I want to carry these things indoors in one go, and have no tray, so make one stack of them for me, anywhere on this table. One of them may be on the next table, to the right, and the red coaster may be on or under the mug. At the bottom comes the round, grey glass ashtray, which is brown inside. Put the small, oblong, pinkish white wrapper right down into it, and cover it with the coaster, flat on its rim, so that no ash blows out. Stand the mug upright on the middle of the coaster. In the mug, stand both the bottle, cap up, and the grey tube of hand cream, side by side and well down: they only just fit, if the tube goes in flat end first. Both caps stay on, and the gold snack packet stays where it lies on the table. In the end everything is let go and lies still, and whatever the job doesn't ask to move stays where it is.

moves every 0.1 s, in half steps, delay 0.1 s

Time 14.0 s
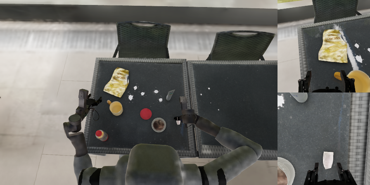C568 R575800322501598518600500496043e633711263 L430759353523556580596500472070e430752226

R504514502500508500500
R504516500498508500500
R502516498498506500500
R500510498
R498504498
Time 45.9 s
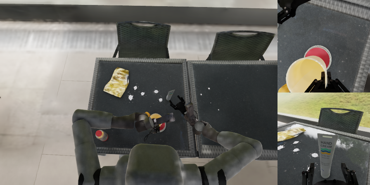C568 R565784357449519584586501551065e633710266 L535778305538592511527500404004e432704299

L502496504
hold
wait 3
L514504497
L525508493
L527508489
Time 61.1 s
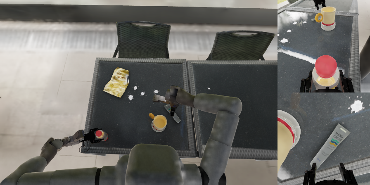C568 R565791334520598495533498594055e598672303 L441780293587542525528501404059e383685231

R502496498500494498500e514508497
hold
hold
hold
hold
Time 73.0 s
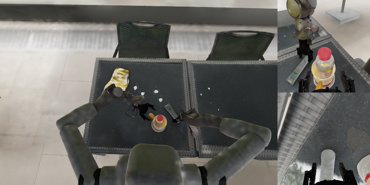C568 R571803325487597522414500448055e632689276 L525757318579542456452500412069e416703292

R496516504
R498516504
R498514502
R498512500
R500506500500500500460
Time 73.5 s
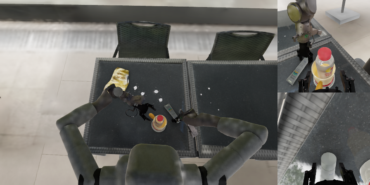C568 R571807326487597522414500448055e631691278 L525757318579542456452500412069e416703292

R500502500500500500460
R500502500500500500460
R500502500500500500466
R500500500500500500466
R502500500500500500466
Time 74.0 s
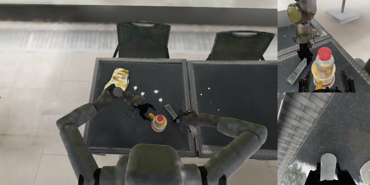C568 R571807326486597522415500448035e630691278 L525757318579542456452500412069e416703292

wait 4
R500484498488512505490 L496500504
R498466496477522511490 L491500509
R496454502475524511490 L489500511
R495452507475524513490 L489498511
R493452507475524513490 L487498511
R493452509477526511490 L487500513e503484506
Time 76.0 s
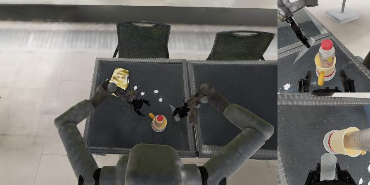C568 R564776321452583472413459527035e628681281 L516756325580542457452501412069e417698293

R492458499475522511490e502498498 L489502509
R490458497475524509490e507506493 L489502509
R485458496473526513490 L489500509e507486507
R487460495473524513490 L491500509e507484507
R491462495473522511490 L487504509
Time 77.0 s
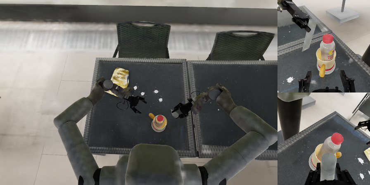C568 R557755318422552466446471579035e632681276 L510755330580542457452501412069e417695294

R481460492473524511490 L487504509
R481458490473522513490 L489502509
R489476491485512508490e514512476 L494502505
R487480493489510507490e514514476 L494502505
R481476494485514510490 L494502505
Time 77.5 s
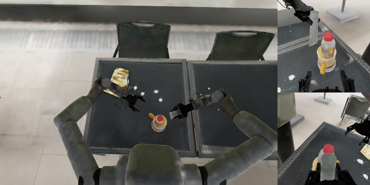C568 R552746317412538472465486592035e636682271 L507755332579542457452500412069e419693295

R483476494485514508490 L495502507e511488507
R489484495490508505490 Le511484509
R489490495492508505490 L494506503
R487492495490508505490 L496504502
R485492494490508505490 L496502502
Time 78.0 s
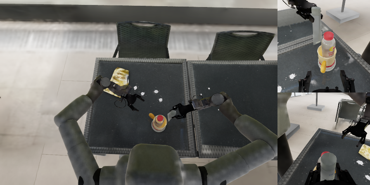C568 R549743316408531477474494596035e637683267 L506754333580542457452501412069e419692296

R485494496490508505490 L496502502
R485494494490508505490 L496502502
R487494495490508505490 L498502502
R491496495494504503490 Le509490507
R498498496 Le509490507
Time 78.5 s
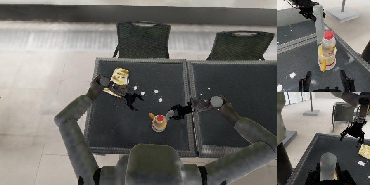C568 R547742315405527482481500598035e638683265 L505754334580542457452501412069e420692296

R498498498 L500506498
L500504500
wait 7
R498504500
R496510500
R494514501
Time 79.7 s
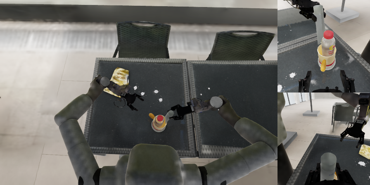C568 R546742315405526482481501598035e638683265 L505755334579542456452500412069e420690297

R494516501
R496514498
R500516498
R500516500
R500518500
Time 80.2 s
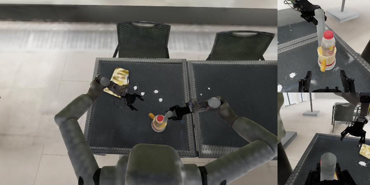C568 R545745315405526482481500598035e637684267 L505755334579542456452500412069e420690297

R500518500e498516502
R502516500e500514500
R502514500
R502516500
R500516500
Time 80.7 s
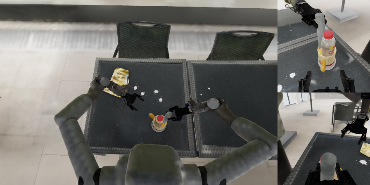C568 R544748315405526482481501598035e637686268 L505755334579542456452500412069e420690297

R502518498
R502518498
R502518500
R500518500
R500520500
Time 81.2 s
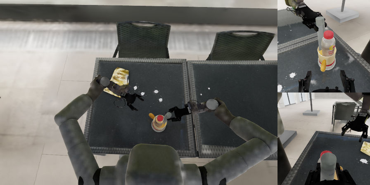C568 R544752315405526482481500598035e636687270 L505755334579542456452500412069e420690297

R502520498
R502518498
R502518500
R502518500
R500518500
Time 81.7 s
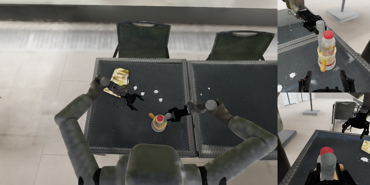C568 R544755315405526481481500598035e635689271 L505755334579542456452500412069e420690297

R500518498
R502518498
R502518498
R502518500
R500520500
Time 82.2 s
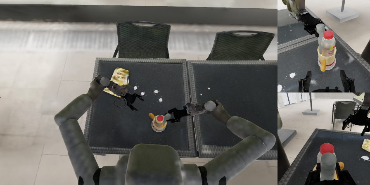C568 R544759315405526482481500598035e634690273 L505755334579542456452500412069e420690297

R500520500
R502518498
R502518498
R502518500
R502514500
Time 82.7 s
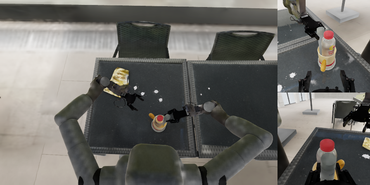C568 R544763315405526481481500598035e633692275 L505755334579542456452500412069e420690297

R502514500
R502516500
R502512500
R502508500
hold
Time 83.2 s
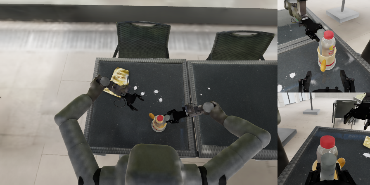C568 R544765315405526481481501598035e632693276 L505755334579542456452500412069e420690297

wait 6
R500500500500500500522
R500500500500500500522
R500500500500500500519
R500500500500500500505
hold
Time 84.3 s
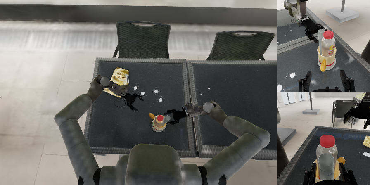C568 R544766315405526482481501598055e632693276 L505755334579542456452500412069e420690297

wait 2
R527494505
R553488510
R560472516502500500516
R550454515502500500516
R530436513502502500510
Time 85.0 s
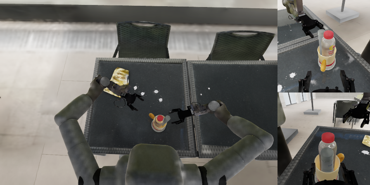C568 R553762316406526480480501598064e634692273 L505755334579542456452500412069e420690297

R513424507
R502448502
R502478502
R500496500
hold
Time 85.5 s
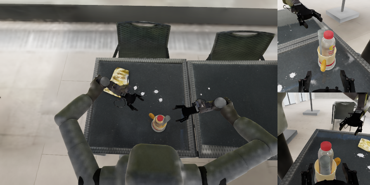C568 R556752317405526482481501598069e637688268 L505755334579542456452500412069e420690297

hold
hold
hold
hold
hold
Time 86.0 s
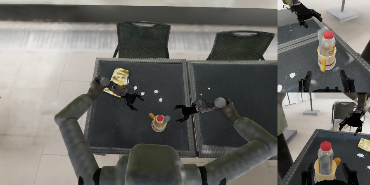C568 R556751317405526482481501598069e637688268 L505755334579542456452500412069e420690297

hold
hold
hold
hold
hold
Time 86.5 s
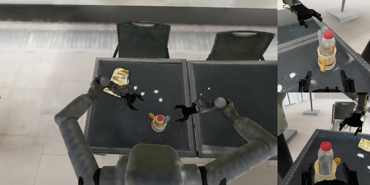C568 R556751317405526481481500598069e637687268 L505755334579542456452500412069e420690297

hold
hold
hold
hold
hold
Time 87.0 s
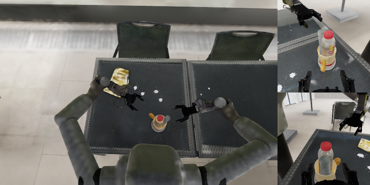C568 R556751317405526481481500598069e637687268 L505755334579542456452500412069e420690297

done
